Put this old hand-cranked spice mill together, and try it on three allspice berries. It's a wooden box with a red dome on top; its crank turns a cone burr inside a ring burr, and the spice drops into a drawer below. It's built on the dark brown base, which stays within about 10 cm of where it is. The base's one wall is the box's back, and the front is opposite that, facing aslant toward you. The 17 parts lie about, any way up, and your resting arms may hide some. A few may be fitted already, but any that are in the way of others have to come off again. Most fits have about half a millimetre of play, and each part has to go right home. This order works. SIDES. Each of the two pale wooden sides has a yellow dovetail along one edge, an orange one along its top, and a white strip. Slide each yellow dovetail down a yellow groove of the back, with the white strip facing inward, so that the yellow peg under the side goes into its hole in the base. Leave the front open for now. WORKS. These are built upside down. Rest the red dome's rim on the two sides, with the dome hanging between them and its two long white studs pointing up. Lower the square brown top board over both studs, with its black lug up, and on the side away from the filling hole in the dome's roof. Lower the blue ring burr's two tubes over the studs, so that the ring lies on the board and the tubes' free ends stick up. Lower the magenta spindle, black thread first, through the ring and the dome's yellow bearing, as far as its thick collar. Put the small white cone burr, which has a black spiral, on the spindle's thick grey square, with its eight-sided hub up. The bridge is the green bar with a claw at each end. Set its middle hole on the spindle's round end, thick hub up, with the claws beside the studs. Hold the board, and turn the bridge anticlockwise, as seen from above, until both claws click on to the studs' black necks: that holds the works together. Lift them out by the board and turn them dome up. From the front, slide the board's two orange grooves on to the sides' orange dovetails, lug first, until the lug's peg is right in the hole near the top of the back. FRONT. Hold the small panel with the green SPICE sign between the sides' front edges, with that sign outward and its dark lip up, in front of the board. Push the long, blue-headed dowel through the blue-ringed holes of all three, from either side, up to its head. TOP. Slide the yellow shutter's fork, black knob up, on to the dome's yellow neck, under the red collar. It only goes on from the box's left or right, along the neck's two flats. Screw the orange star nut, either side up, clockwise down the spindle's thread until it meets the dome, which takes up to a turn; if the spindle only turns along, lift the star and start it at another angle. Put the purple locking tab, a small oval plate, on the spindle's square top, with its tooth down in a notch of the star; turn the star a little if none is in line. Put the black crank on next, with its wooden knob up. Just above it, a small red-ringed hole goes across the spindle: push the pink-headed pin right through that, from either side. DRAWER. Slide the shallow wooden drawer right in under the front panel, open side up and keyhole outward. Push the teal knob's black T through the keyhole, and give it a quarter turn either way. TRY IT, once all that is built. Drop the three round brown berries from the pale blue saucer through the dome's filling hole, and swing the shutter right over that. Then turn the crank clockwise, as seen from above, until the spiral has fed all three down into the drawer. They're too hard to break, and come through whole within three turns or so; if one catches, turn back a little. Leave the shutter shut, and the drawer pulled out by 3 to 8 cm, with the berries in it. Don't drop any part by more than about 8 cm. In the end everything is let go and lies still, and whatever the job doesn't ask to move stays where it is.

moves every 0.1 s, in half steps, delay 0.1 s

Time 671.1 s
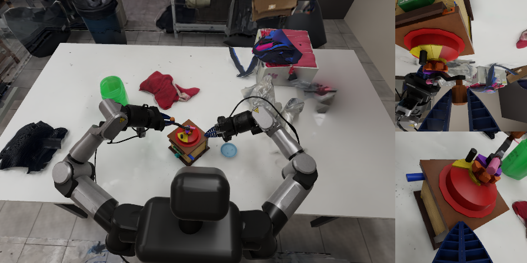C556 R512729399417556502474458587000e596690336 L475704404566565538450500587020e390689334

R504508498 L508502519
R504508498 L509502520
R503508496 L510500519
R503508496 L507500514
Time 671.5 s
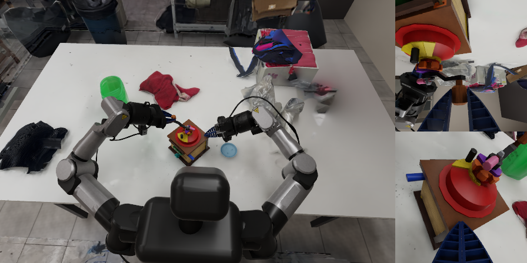C556 R512729399417556502474458587000e596690336 L476704408566565538450500587020e393690337

R504508498 L509502513
R504508498 L511502517
R503508496 L514502518
R503508496 L513500516
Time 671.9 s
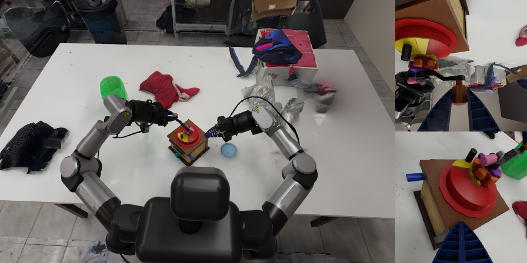C556 R512729399417556502474458587000e596690336 L478704410566565538450500587020e395690339

R504508498 L511500512
R504508498 L511500512
R503508496 L514502513
R503508496 L516502514
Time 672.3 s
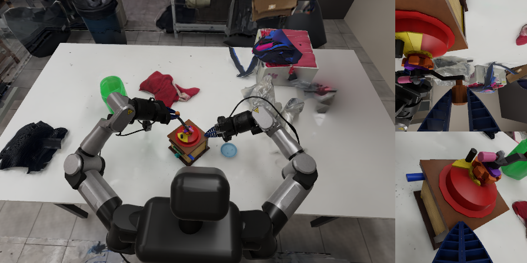C556 R512729399417556502474458587000e596690336 L481704413566565538450500587020e398690342

R504508498 L518500513e511490508
R504508498 L515500510e507490505
R503508496 L514500509
R503508496 L516500509
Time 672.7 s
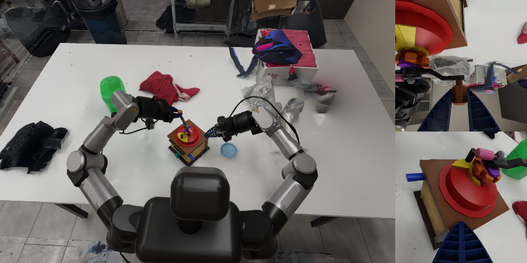C556 R512729399417556502474458587000e596690336 L483704415566565538450499587020e400689343

R504508498 L519500510
R504508498 L520500508
R503508496 L515500508
R503508496 L516500505
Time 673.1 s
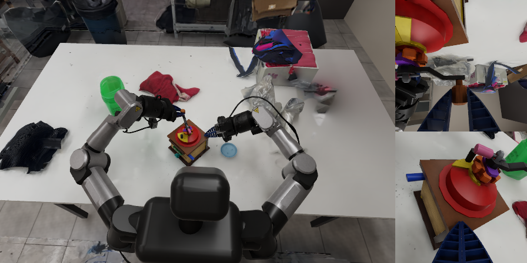C556 R512729399417556502474458587000e596690336 L487704416566565538450500587020e403688345

R504508498 L519500506
R504508498 L522500504
R503508496 L522500504
R503508496 L518500504
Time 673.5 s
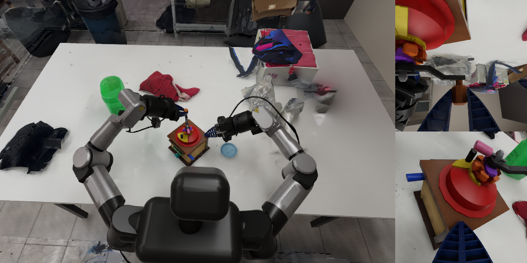C556 R512729399417556502474458587000e596690336 L490704417566565538450499587020e405688347

R504508498 L517500502
R504508498 L519500501
R503508496 L521500500
R503508496 L522500499
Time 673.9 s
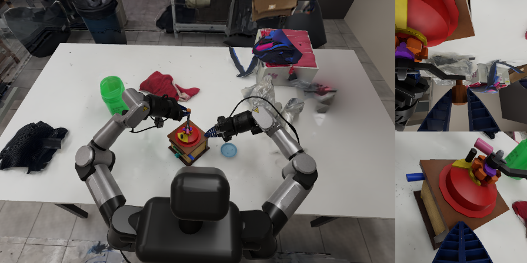C556 R512729399417556502474458587000e596690336 L494704417566565538450500587020e407688348

R504508498 L518500500
R504508498 L518500495
R503508496 L518500495
R503508496 L521500493
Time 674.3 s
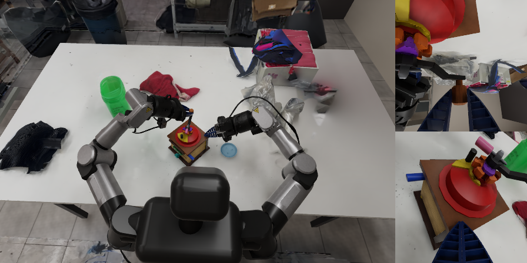C556 R512729399417556502474458587000e596690336 L497704416566565538450500587020e409688349

R504508498 L521500493
R504508498 L518500495
R503508496 L517500493
R503508496 L518498491
